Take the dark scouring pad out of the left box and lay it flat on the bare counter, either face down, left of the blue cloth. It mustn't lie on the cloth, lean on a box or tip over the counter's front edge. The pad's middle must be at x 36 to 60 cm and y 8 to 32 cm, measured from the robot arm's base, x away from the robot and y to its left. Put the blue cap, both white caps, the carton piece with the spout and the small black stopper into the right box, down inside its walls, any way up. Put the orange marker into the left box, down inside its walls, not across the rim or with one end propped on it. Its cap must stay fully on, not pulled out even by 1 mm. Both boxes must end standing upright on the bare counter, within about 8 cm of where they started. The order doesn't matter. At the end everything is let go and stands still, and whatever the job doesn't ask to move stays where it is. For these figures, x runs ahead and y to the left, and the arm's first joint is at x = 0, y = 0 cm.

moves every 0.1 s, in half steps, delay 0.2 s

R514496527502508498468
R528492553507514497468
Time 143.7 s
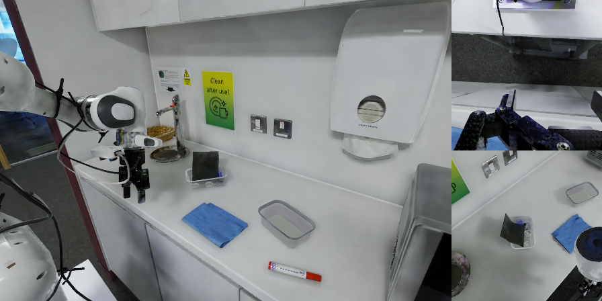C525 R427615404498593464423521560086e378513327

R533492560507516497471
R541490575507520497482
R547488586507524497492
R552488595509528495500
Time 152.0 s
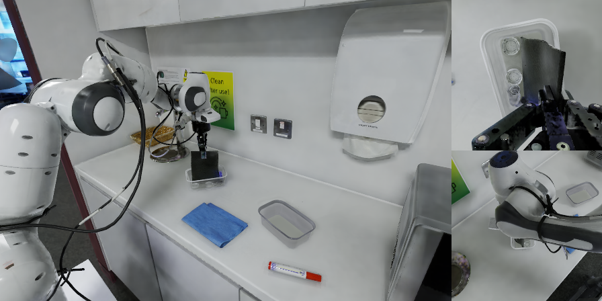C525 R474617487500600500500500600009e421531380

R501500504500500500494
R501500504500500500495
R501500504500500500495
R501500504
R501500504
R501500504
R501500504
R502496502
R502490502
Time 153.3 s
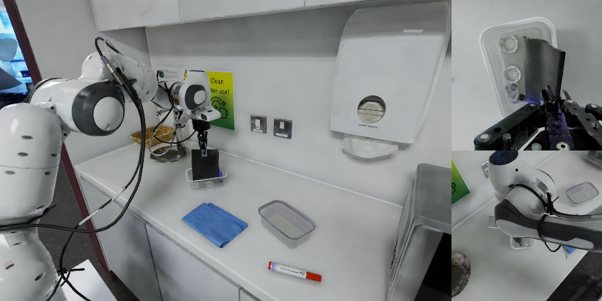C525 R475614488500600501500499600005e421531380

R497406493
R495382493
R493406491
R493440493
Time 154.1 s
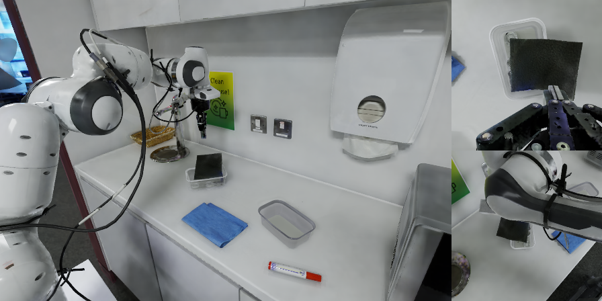C525 R475595488500600502500498600000e421530380

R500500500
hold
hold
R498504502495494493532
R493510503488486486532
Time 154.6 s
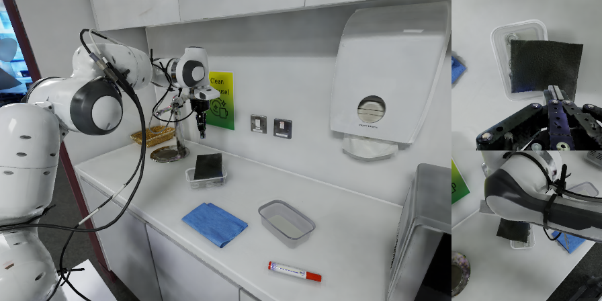C525 R475595488500600501500499600000e421530380

R489516506481478479529
R491520507474472470519
R493522509471468465510
R494520509471466465500
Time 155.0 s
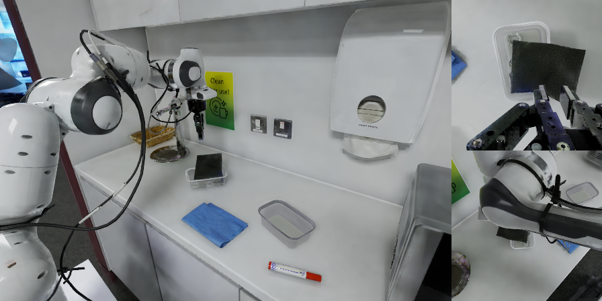C525 R472597489505600497493503600026e419531381

R496518510471466465500
R500516510471468465500
R502514511469468463500
R500514510469466463500
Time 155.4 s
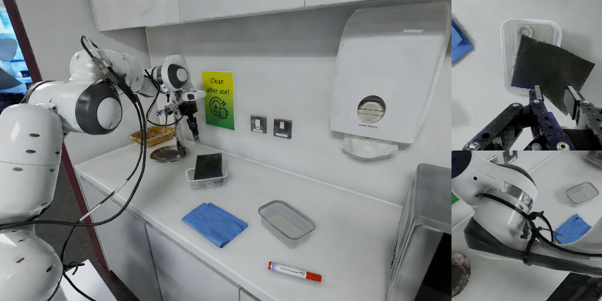C525 R468600490519597487479517596032e416532385

R500514512471466463500
R498514512471466463500
R498512510471466463500
R497512508471464463500
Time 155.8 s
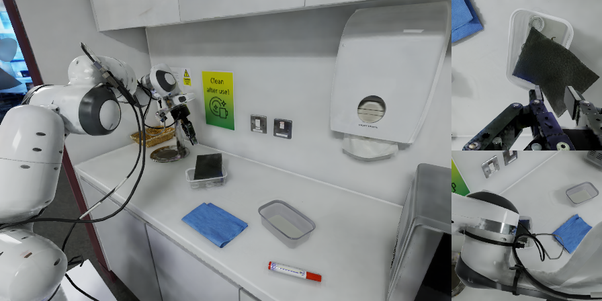C525 R465604492539589478466537586032e412535391

R497512508469464463500
R495512505469464463500
R495512505469464463500
R493510507471464463500
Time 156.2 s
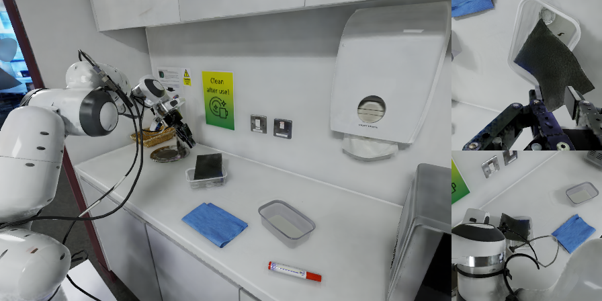C525 R463607494557578475459554573032e407538394

R493510507471464463500
R491508507471464463500
R491508507471462463500
R491508509471462463500
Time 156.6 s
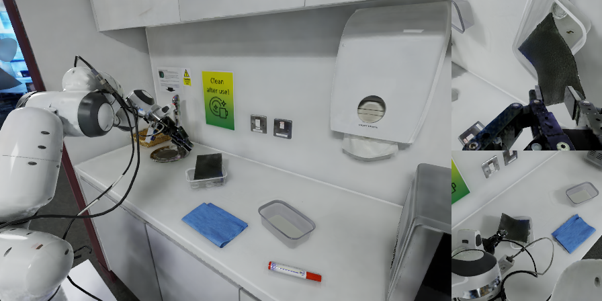C525 R460611496572565476457570557032e403539396

R490510511471462463500
R490514513471462463500
R492524515471460463500
R494530515473462465500
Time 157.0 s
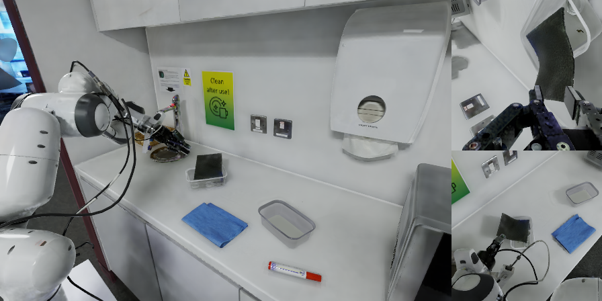C525 R457614497585549481461583539032e399540398

R496522512482470475500
R502522511489478482500
R508516511494482489500
R510514514497486491500
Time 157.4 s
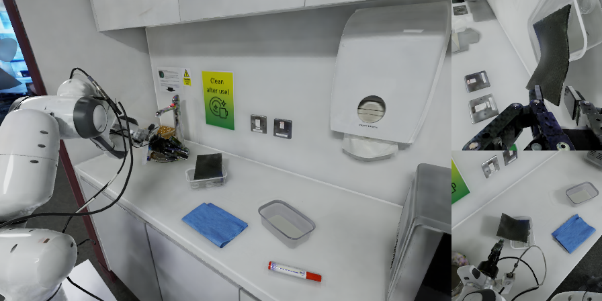C525 R455619498593534488469592523032e396542399

R508514513499486492500
R506514513499488494500
R504514513499488494500
R504514515501488494500
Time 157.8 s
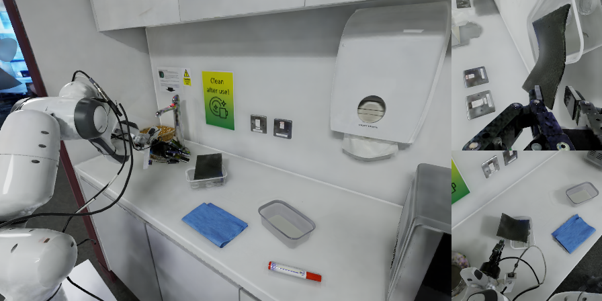C525 R457622498594531490471594519032e396543400

R504514515501488492500
R504508515503488494500
R502504512503490494500
R500500512505490495500
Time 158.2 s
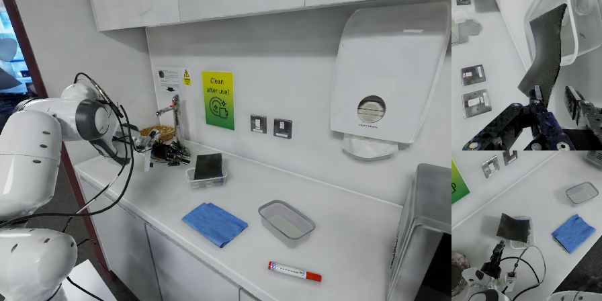C525 R457625498595530490472594517032e396544401

R500496512505490495500
R498496512505490495500
R498496512505492495500
R499498508505494497500
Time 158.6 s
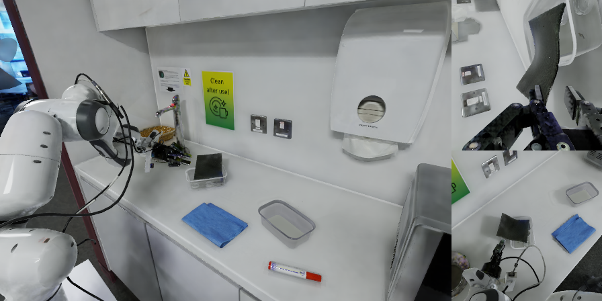C525 R458625498595530491472595516032e396544401

R499498504
hold
R500496498
R500494498
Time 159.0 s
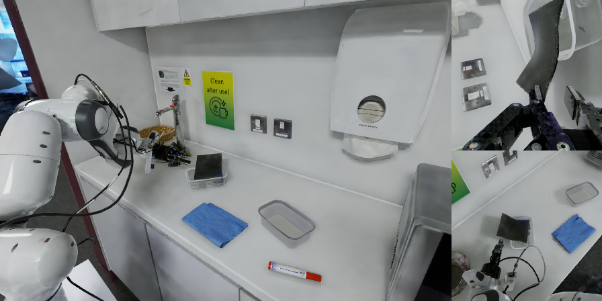C525 R457626500596528494473595517032e396544401

R498494498
R498494498
R498496498
hold
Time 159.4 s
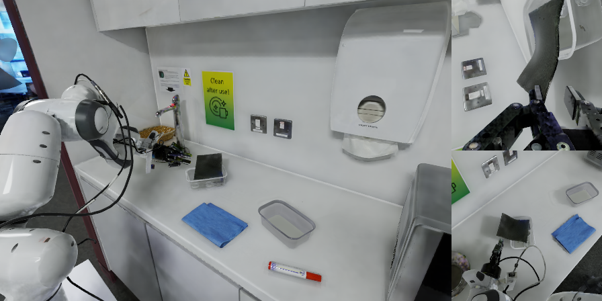C525 R457625500596528495473595517032e396544401

hold
hold
hold
R514510498
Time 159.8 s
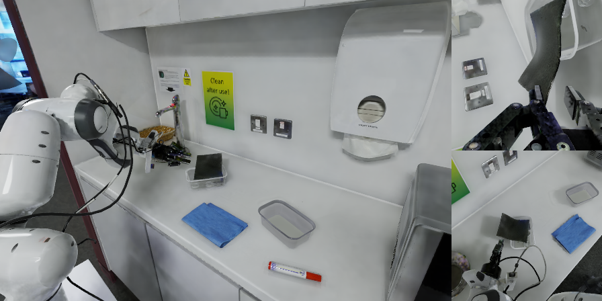C525 R457625500596528495473595517032e396544401

R529516497
R545518495
R557518497
R555514501
R548512502
R532510505
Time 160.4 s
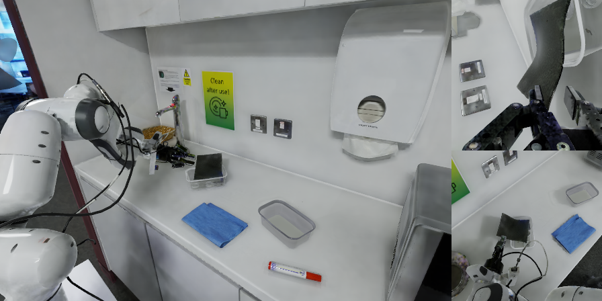C525 R463626498596528495473595517032e397544401

R517508505
R509506507
R505506507
R505504507498498498492
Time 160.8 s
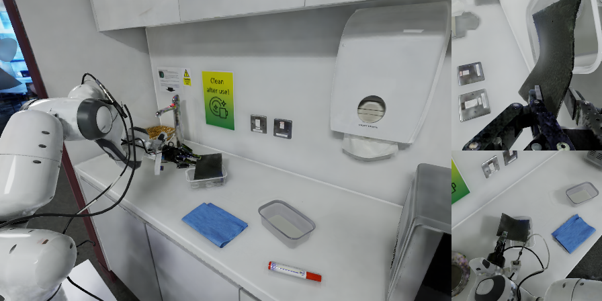C525 R468627498596529495473595517032e399544400

R505500507498498498492
R505492507500498498487
R507484505500500500493
R508476503500500500489
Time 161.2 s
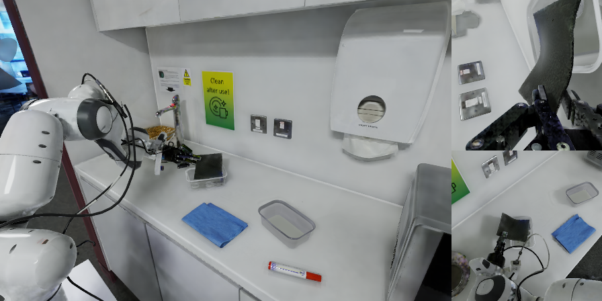C525 R468627498596528495473595517022e399543400

R510466504500500500494
R510466504498500500483
R508468501498500502489
R508476501496500501490
